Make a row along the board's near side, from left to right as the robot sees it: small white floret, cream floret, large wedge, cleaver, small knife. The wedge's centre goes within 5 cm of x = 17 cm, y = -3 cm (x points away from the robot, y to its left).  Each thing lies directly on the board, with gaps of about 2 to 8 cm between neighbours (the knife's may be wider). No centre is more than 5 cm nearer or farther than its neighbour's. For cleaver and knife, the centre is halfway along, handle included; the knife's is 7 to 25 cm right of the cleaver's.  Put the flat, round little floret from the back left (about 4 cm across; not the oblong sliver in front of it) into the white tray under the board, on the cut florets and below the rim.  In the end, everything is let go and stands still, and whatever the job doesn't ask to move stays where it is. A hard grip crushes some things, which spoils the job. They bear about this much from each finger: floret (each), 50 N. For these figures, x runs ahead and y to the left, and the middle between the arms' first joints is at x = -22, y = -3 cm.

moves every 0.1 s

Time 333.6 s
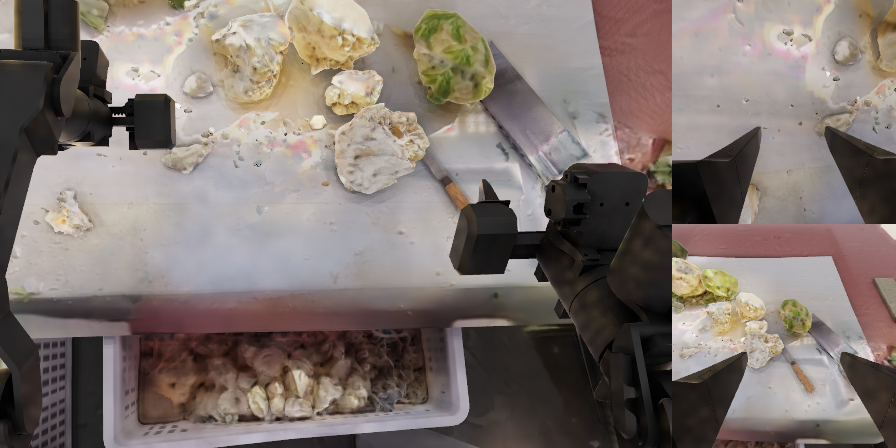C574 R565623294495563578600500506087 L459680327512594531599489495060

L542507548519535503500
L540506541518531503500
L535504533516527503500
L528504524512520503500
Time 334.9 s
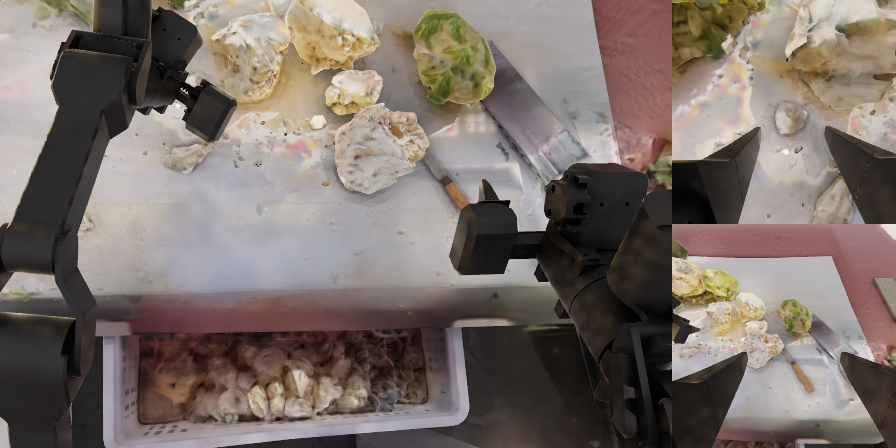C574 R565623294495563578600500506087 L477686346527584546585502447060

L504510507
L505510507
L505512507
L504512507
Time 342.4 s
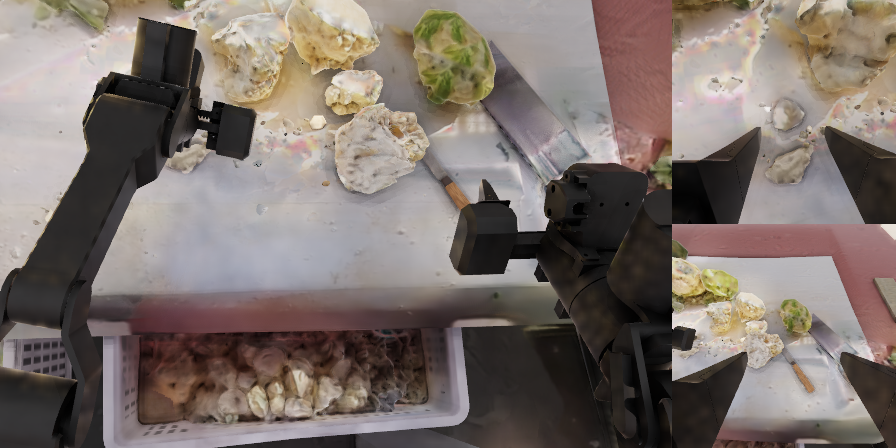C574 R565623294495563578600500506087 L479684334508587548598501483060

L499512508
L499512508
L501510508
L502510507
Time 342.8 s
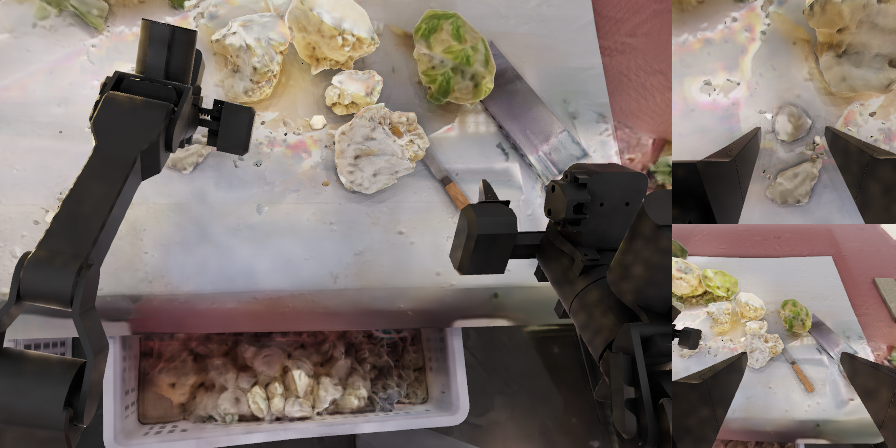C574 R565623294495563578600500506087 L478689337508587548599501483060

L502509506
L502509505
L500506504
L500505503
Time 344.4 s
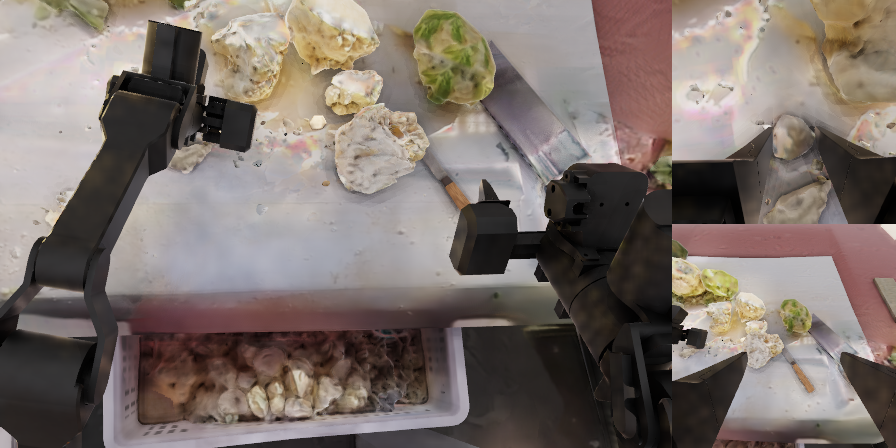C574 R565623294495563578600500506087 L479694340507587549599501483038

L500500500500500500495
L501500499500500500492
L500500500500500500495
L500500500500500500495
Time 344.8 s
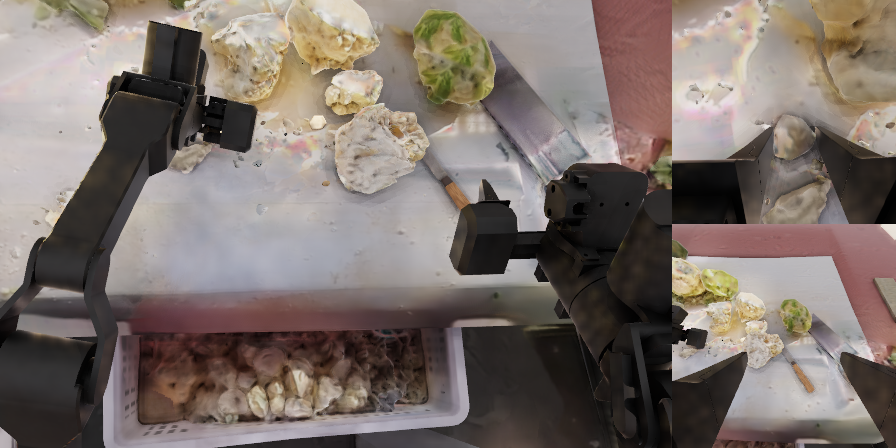C574 R565623294495563578600500506087 L479694340507587549599501483037

L500495500500500500506
L500488499
L500485500
L499482501
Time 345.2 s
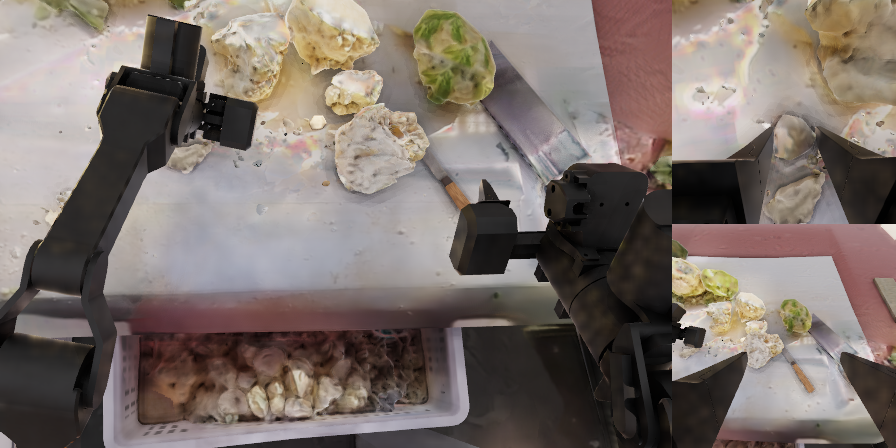C574 R565623294495563578600500506087 L479690340507587548599501483037

L499487501
L499494501
L499498501
L499498501
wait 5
L505499495
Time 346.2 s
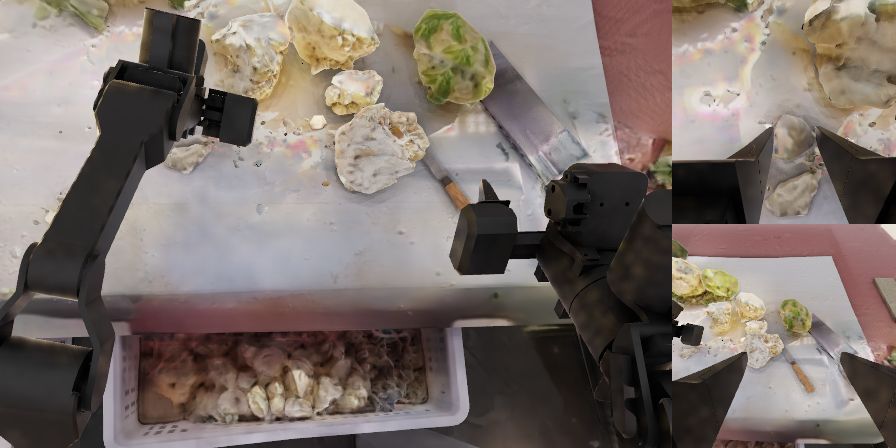C574 R565623294495563578600500506087 L479688340507587548598501483037

L519496482498499499500
L535494464495498497500
L548491445492497496500
L552491428491496496500
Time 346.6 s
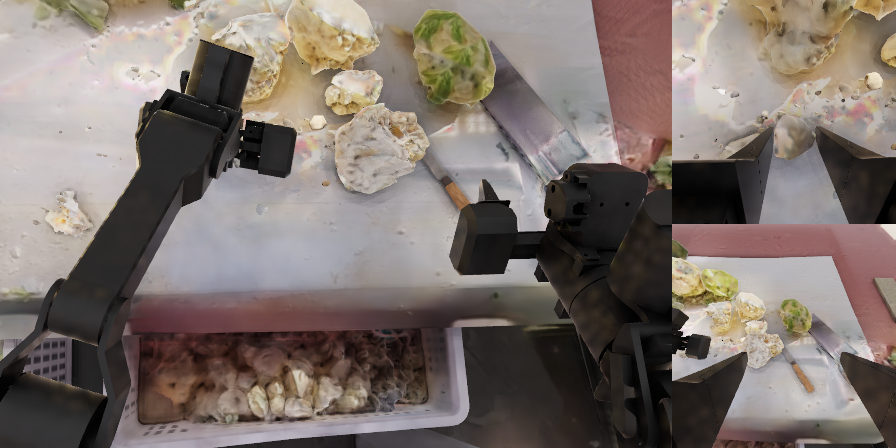C574 R565623294495563578600500506087 L495684323510590542599496486037

L549492414490495497500
L541494406490495498500
L529497403491495500500
L516501406492495501500
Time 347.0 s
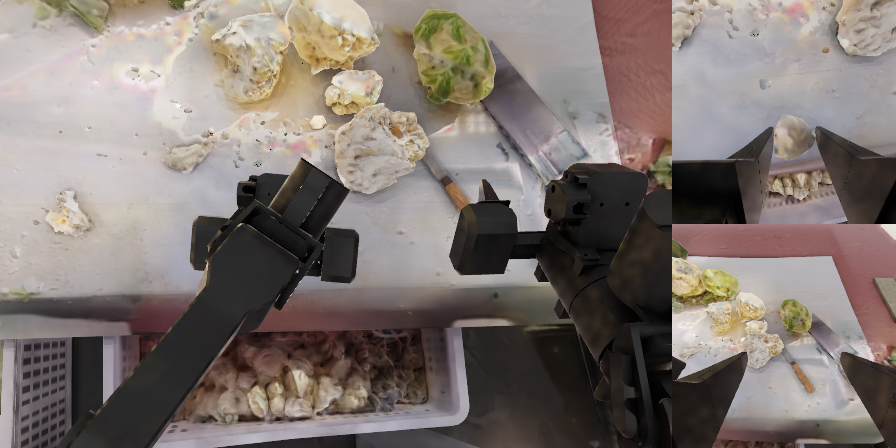C574 R565623294495563578600500506087 L511681286509594532600493493037

L505504416494495501500
L498504430496496501500
L494504448497497502500
L494503470498498501500
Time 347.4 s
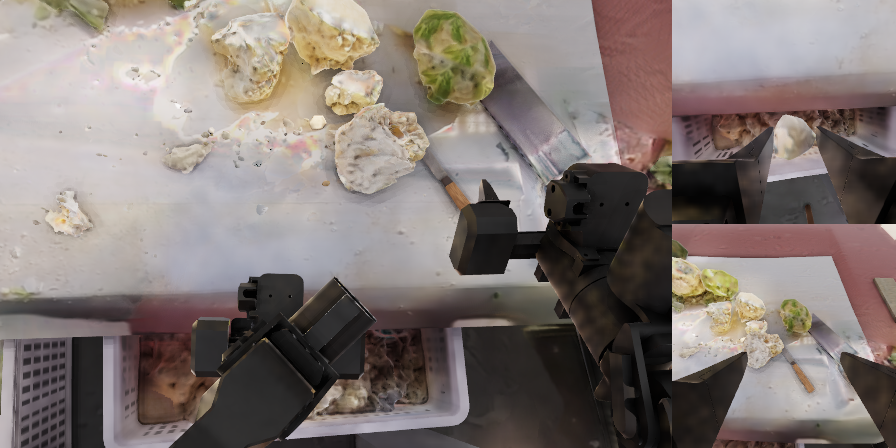C574 R565623294495563578600500506087 L511682261505596527600495498037

L497501489
L499500499
L500500500
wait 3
L505508498
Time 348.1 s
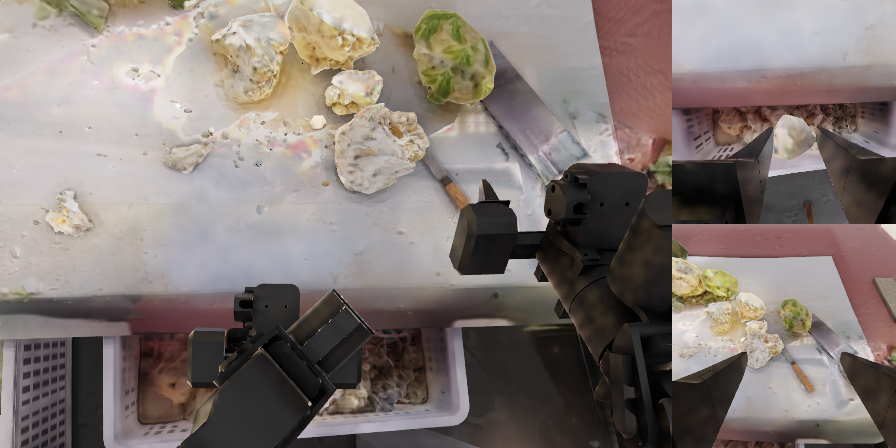C574 R565623294495563578600500506087 L510683259505596527600495499037

L515529492499500501500
L524556482497500503500
L525573472497500504500
L519575466498500503500
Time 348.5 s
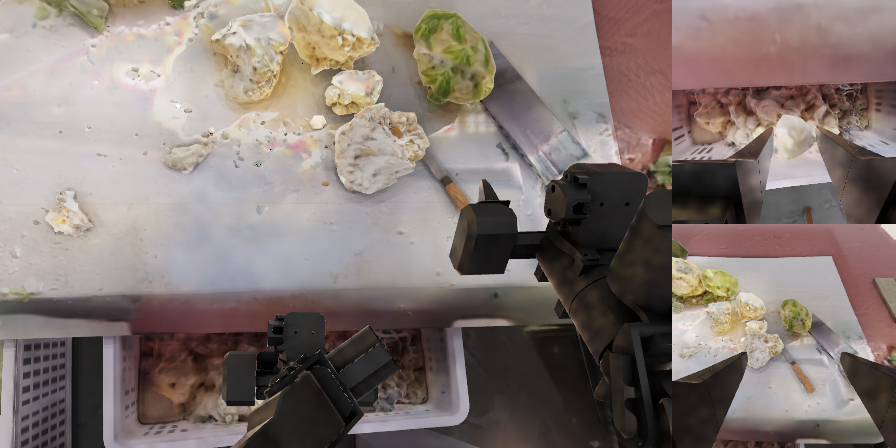C574 R565623294495563578600500506087 L519705251502597524600498498037

L510564467499500503500
L503541477
L501516491
L499503499
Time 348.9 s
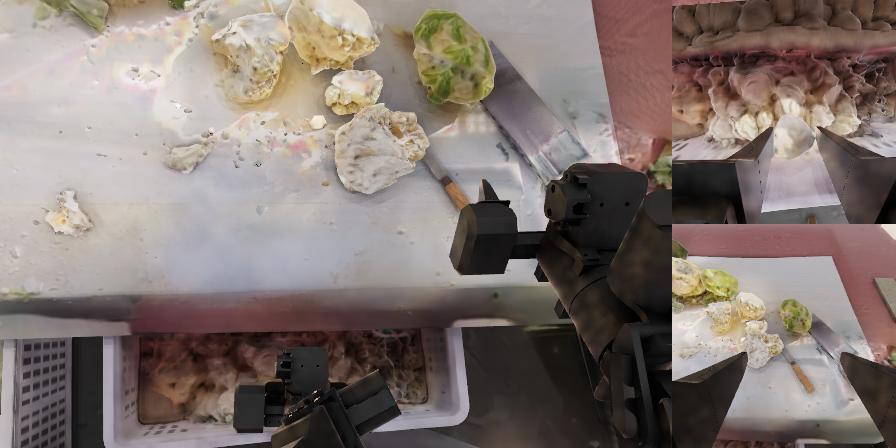C574 R565623294495563578600500506087 L521719243500597523600500498037

hold
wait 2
L500505501
L500510502
L501511503
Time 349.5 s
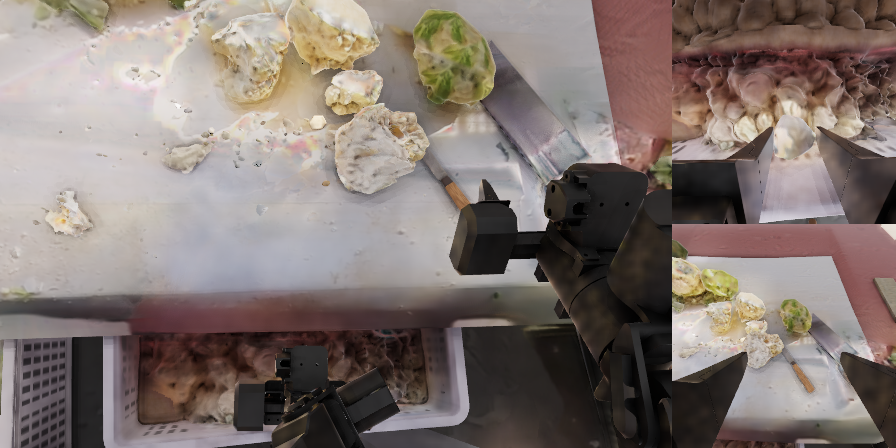C574 R565623294495563578600500506087 L521721244500597524600501499037

L500508502
L500506501
L500505501
L500505501
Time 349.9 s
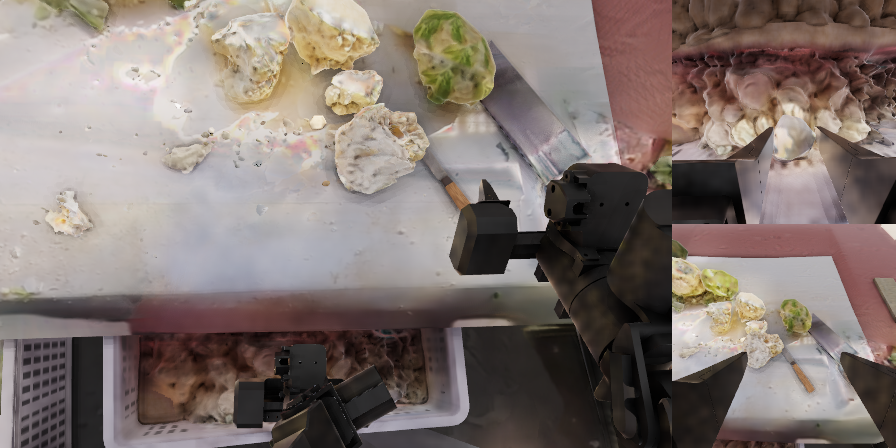C574 R565623294495563578600500506087 L520724245500597524600501499037

L500505501
L500503501500500500520
L500501500500500500520
L500500500500500500512
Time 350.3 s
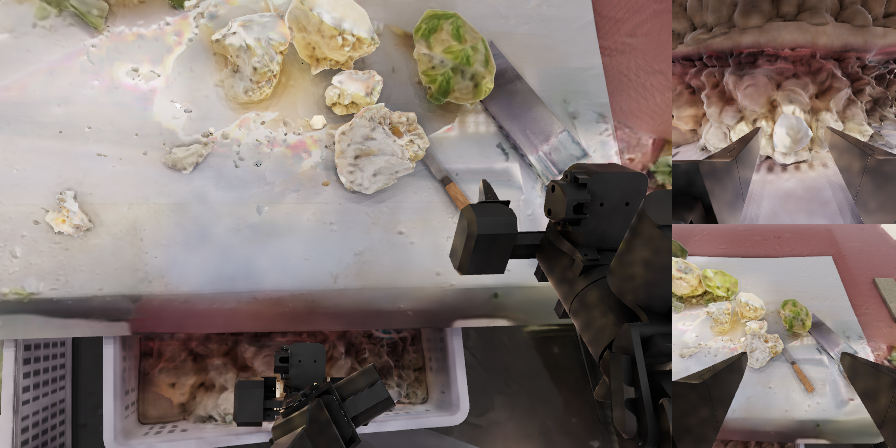C574 R565623294495563578600500506087 L520725245500597524600501499058

hold
hold
hold
hold
L500494498
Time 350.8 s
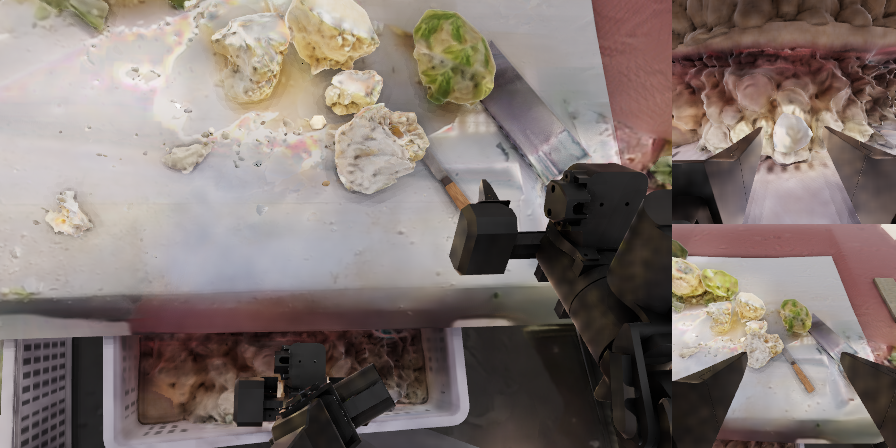C574 R565623294495563578600500506087 L520724245500597524600501499056

L500489497
L501485497
L499486496
L499487497
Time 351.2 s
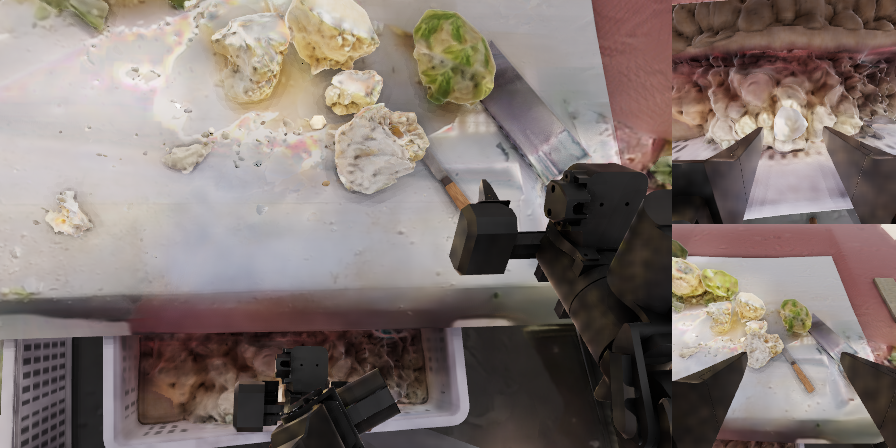C574 R565623294495563578600500506087 L520719244500597524600501498056

L500492498
L500497499
hold
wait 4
L498497503
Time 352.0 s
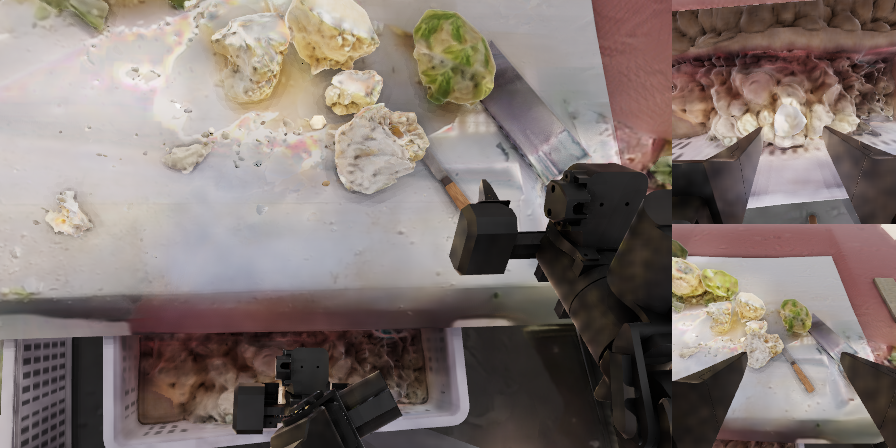C574 R565623294495563578600500506087 L520717243500597524600501499056

L492490509
L483480517499499500500
L473471523
L463464526499499500500
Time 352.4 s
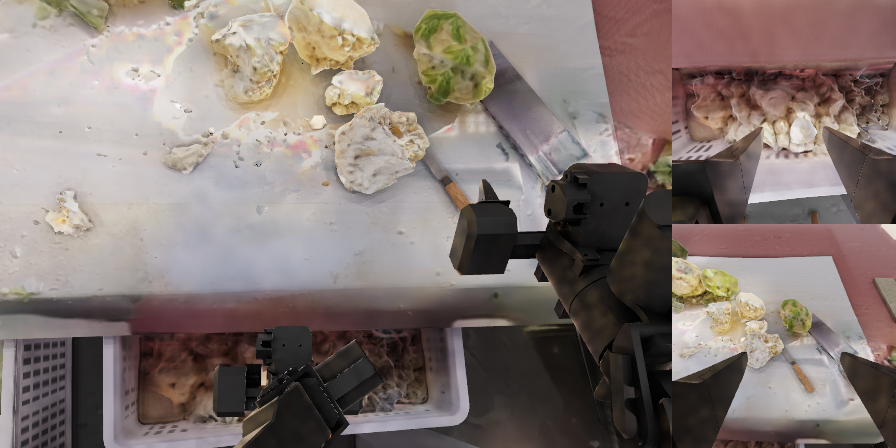C574 R565623294495563578600500506087 L512708251500597523600500500056

L452459525
L445456522500499500500
L438456515
L434456506500498500500
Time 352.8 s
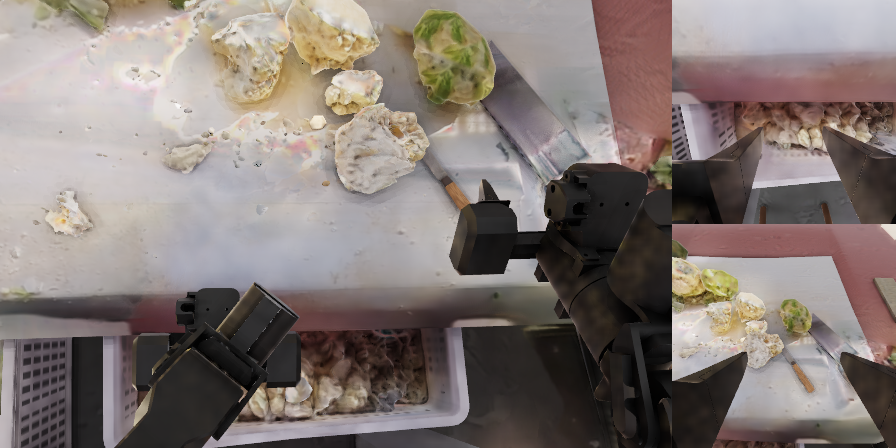C574 R565623294495563578600500506087 L490690258500597523600500502056

L433459495
L436464485501499500500
L443469476502499501500
L451475471
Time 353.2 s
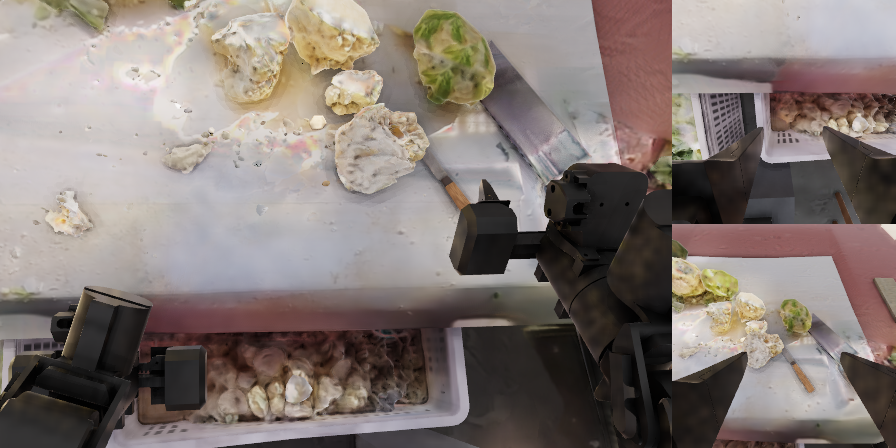C574 R565623294495563578600500506087 L465676251499597524600500504056

L460480469502499501500
L469485470502499501500
L479490474
L486494479501500501500
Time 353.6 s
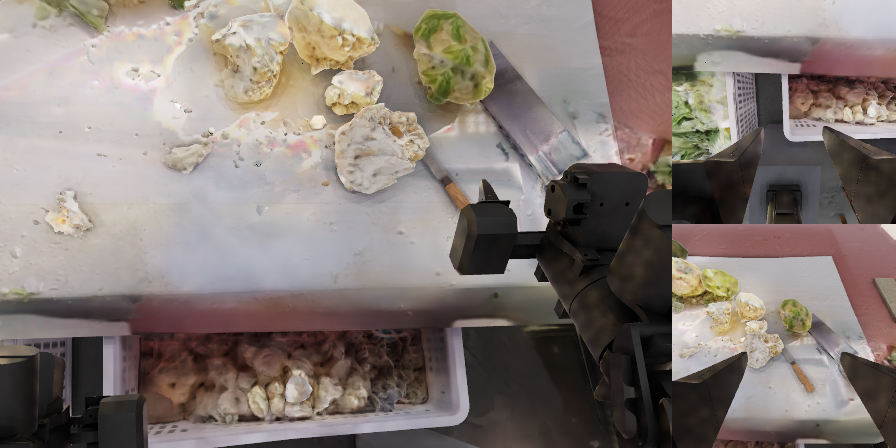C574 R565623294495563578600500506087 L454670240498596526600501506056

L492496487
L497499495
hold
hold
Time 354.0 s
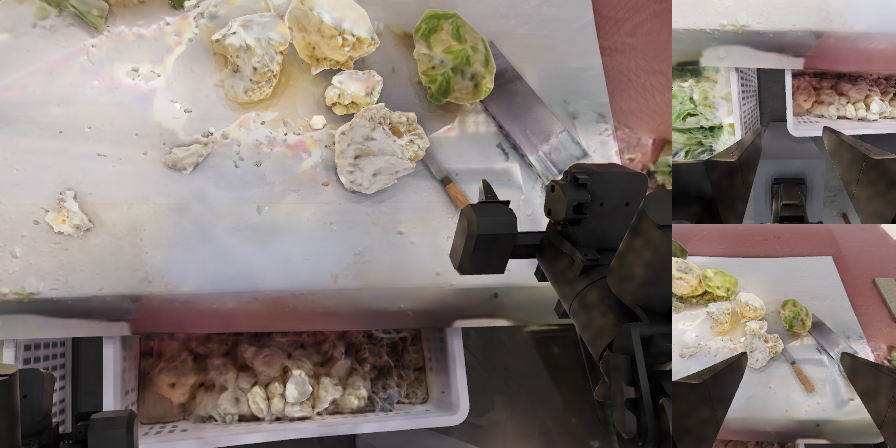C574 R565623294495563578600500506087 L453669238497596527600501506056

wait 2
R500500501
R500501503499498498500
R499503506498495495500
R499504510496493492500
R498506513495491490500
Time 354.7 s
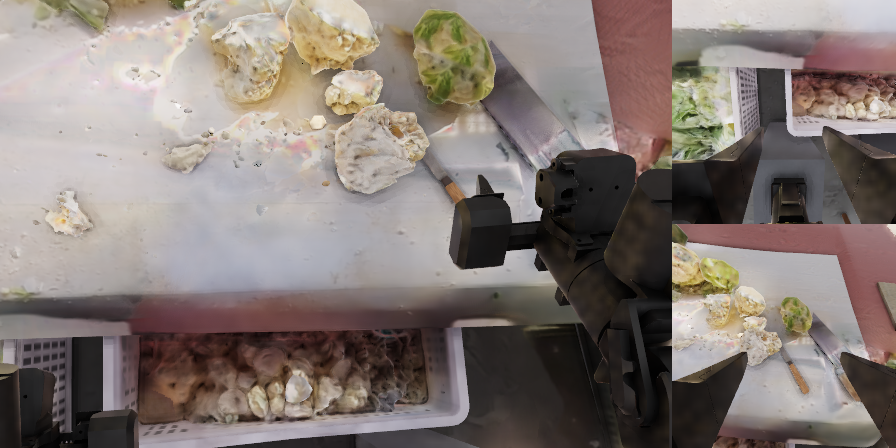C574 R565625297495566575599493513087 L453669238497596527600501505056

R499508516494489488500
R498511518494487487500
R498513521493485486500
R498515522492483485500
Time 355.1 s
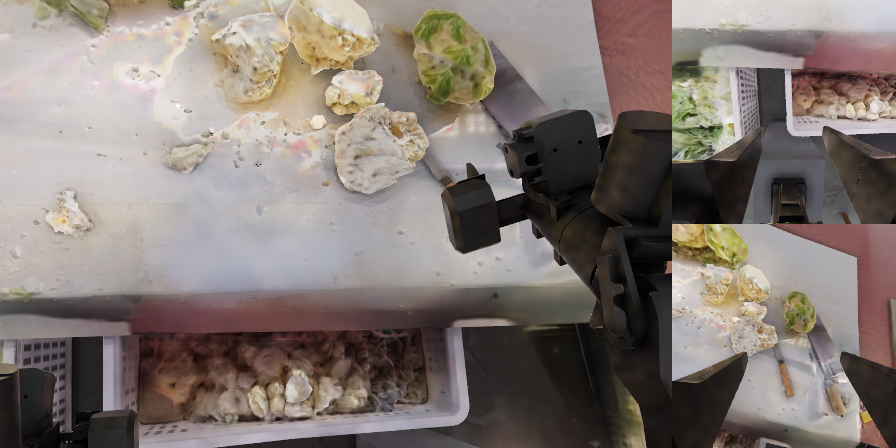C574 R564629304494573568592477533087 L453669238497596527600501505056

R498517524492481485500
R498520524492479485500
R498523525492478485500
R498525525492477485500
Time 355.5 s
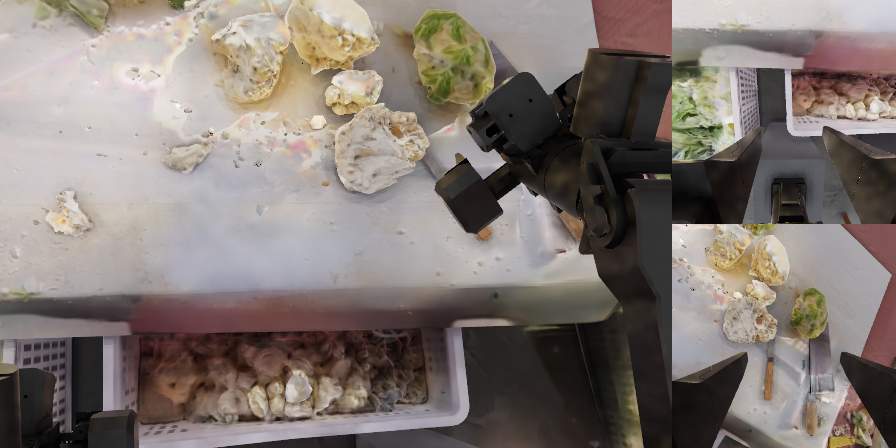C574 R563638314491582556571466561087 L453669238497596527600501505056

R498527525492476486500
R498530523492475487500
R498532522492475488500
R498533520492475489500
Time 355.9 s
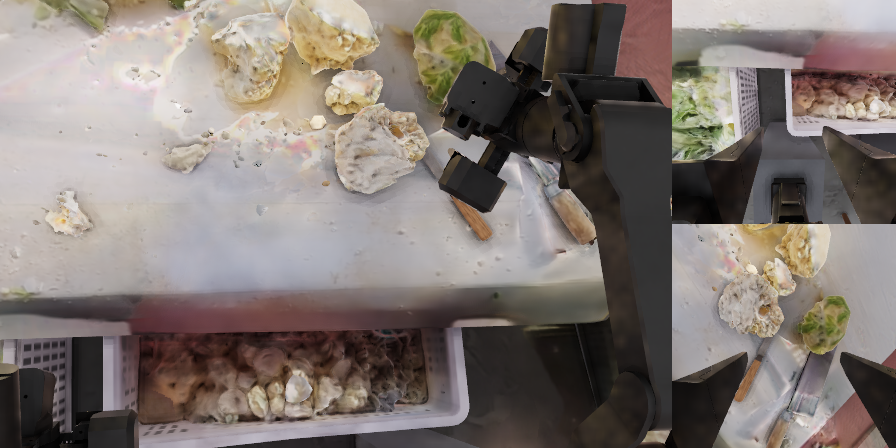C574 R563650323488589543539464585087 L453669238497596527600501505056

R499534519493475490500
R499533517494475491500
R498534514494476492500
R499532512495478494500
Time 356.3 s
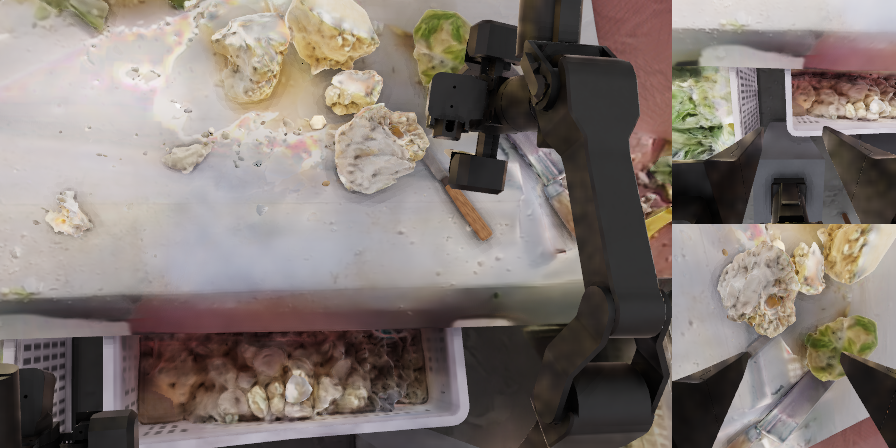C574 R562663329486594530505470595087 L453669238497596527600501505056

R500531510495479496500
R500529509496481496500
R499525507496483497500
R499522505497486498500
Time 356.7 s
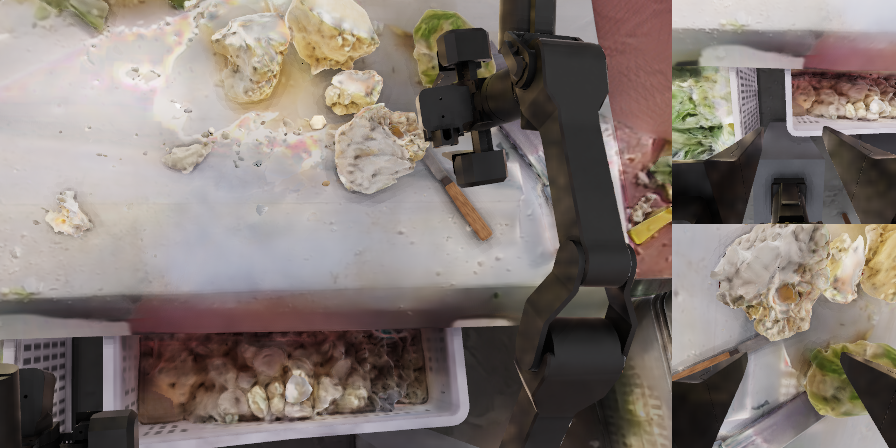C574 R562674332483596521479476595087 L453669238497596527600501505056

R500517503498489499500
R500513502499492499500
R499507502499495499500
R500504501
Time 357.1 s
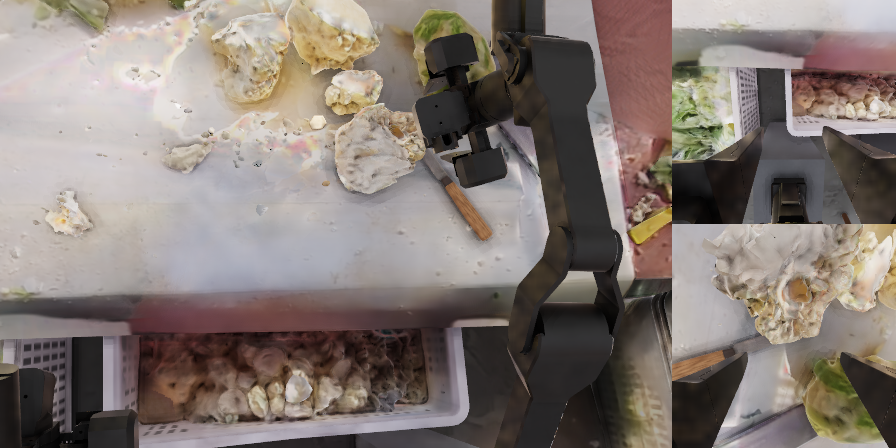C574 R562679333482597517469478593087 L453669238497596527600501505056

hold
hold
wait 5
R500503498500503500500
R500506496499506500500
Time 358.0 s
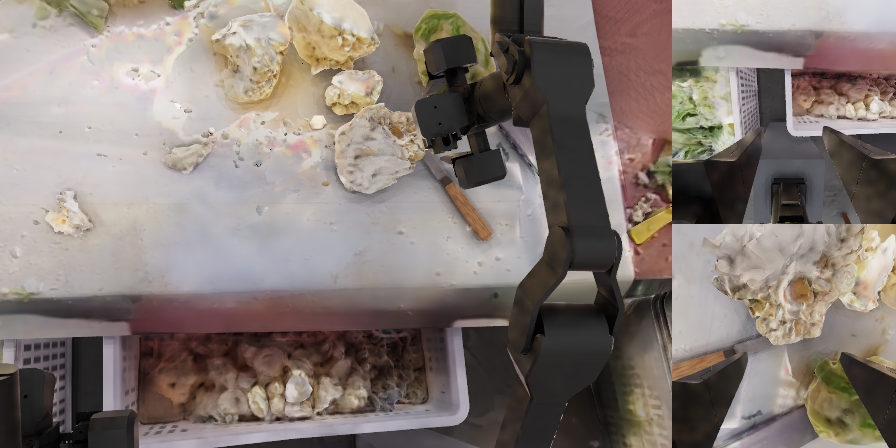C574 R562680333483597517471479593087 L453669238497596527600501505056

R497509497499504500500
R493510499
R491510500
R495507500
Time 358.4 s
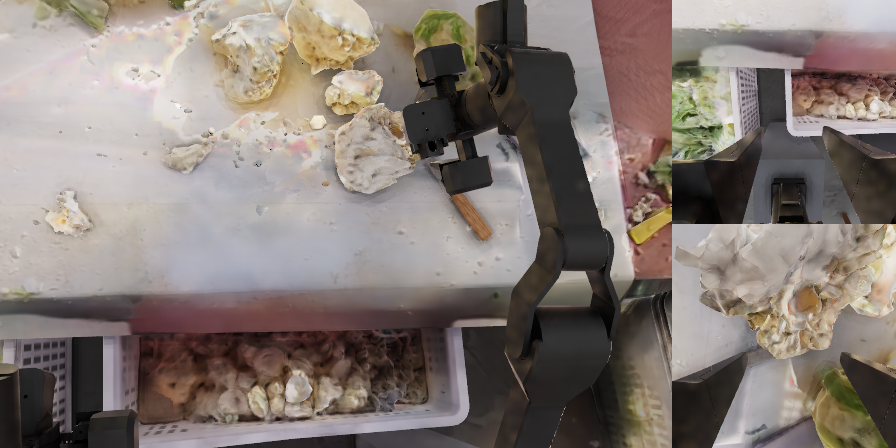C574 R560684332484597517473479594087 L453669238497596527600501505056

R495506500
R495506501
R494506501
R494507500
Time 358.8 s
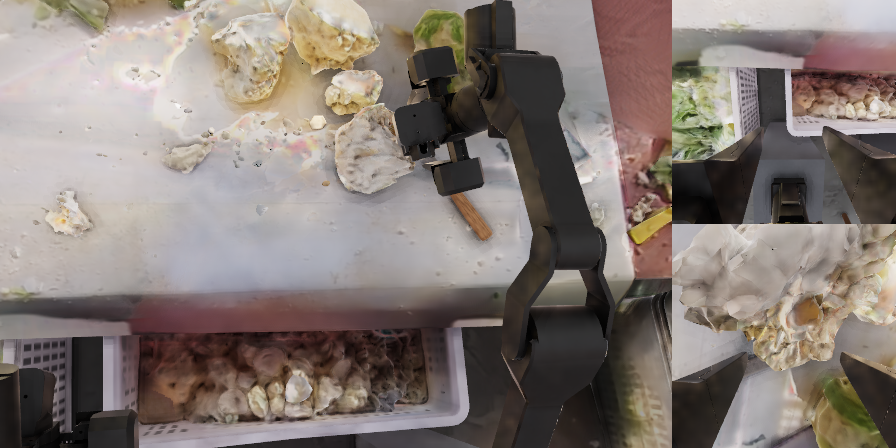C574 R558686332484597517473479594087 L453669238497596527600501505056

R495507500
R496505499
R497504500
R498504500
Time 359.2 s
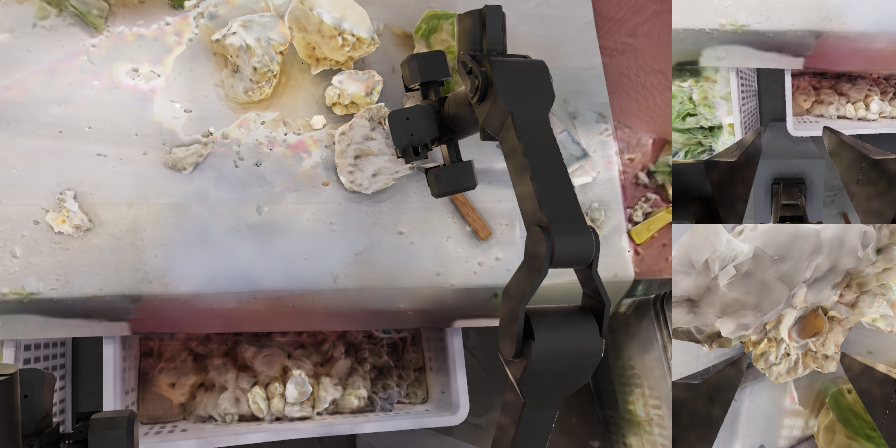C574 R556688332484597517473479594087 L453669238497596527600501505056

R497504500
R497504500
R498502500
R499501500500500501490
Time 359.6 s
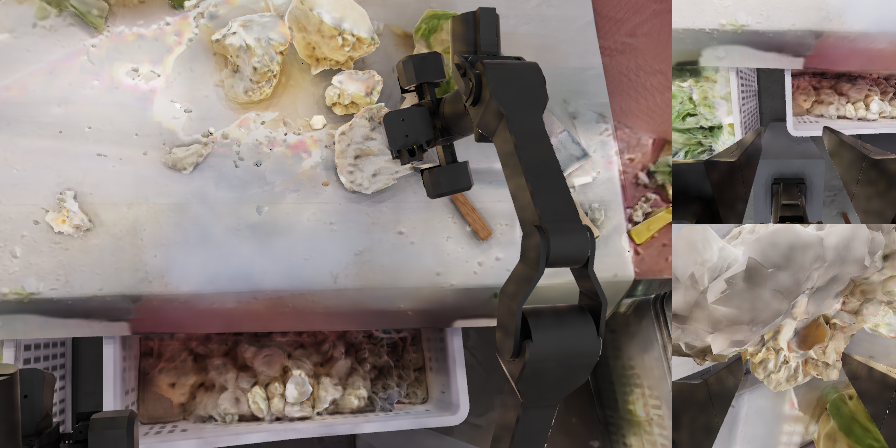C574 R555689332484597517473479594082 L453669238497596527600501505056

R500501500500501501490
R500501500500501500481
R500500499500500500481
R500500499500500500481
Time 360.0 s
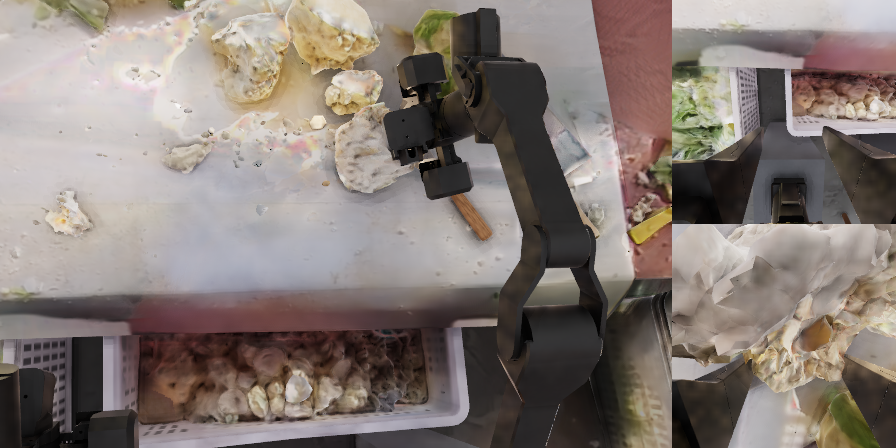C574 R556689332484597517474479594069 L453669238497596527600501505056

R500500501500500500481
R499500500500500500490
R500500500500500500490
R499494499500500500490
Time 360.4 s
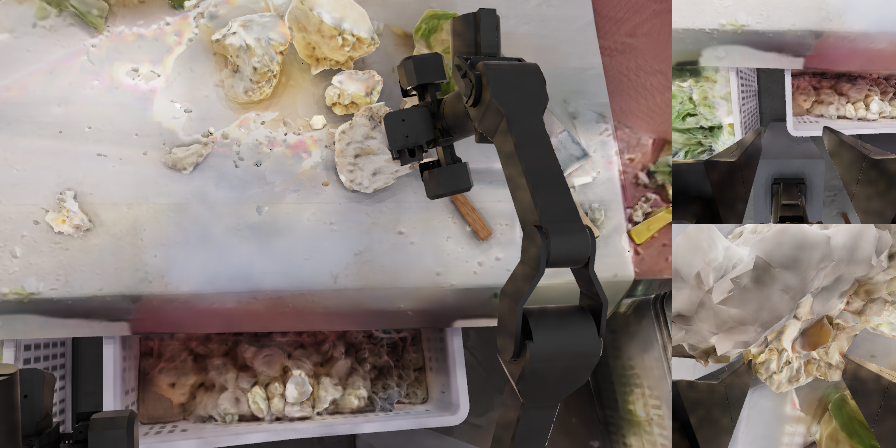C574 R556689332484597517474479594069 L453669238497596527600501505056

R497489498
R497488498
R498492500
R500496501
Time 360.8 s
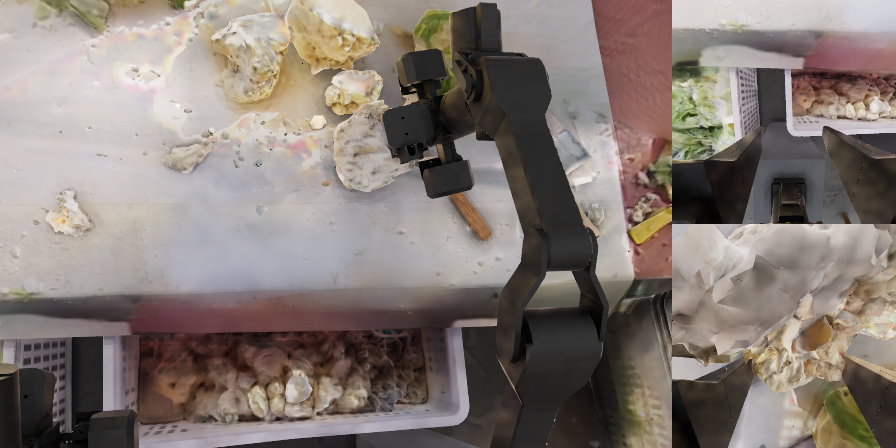C574 R555686331484597516473480594069 L453669238497596527600501505056

R500498501
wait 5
R497499499
R490499496499503500490
R482499491499507500490
R474499487499510500490
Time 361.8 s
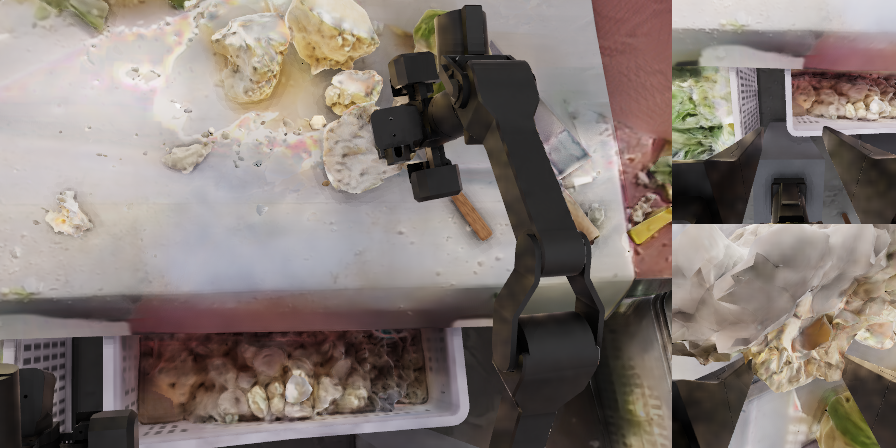C574 R550686329485597517479480596069 L453669238497596527600501505056

R468499483499511500490
R464499478498513499490
R462500474498515499490
R462500471500516500490
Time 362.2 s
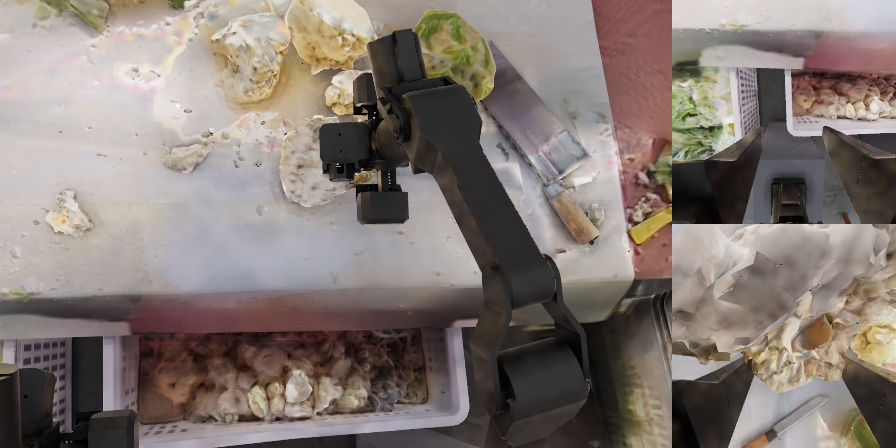C574 R535685320490598517497482598069 L453669238497596527600501505056

R465500469501516501490
R468500469501516501490
R472501469501515501490
R477501472501513501490
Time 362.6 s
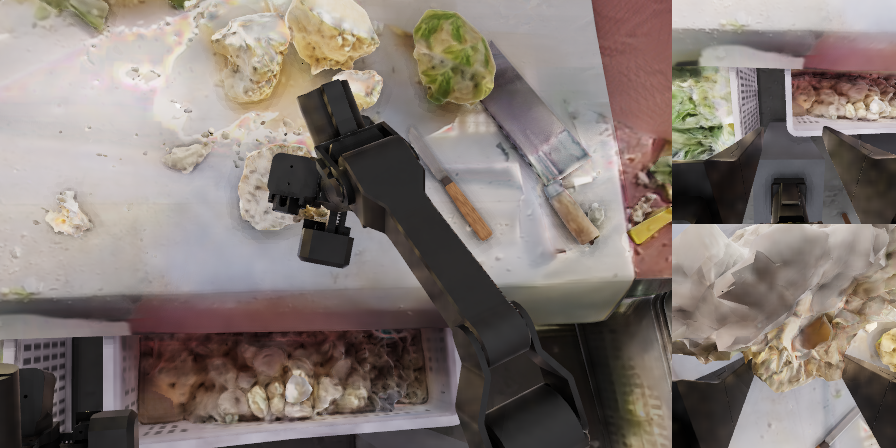C574 R523685307494598521518481596069 L453669238497596527600501505056

R482501476501511501490
R487501482501508501490
R493500489501505501490
R498499496
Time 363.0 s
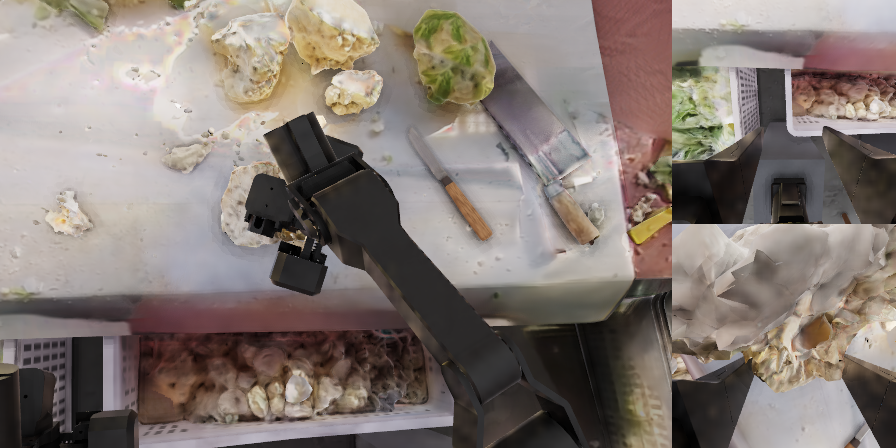C574 R519686300495597522527480594069 L453669238497596527600501505056

hold
hold
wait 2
R501504500
R499507500
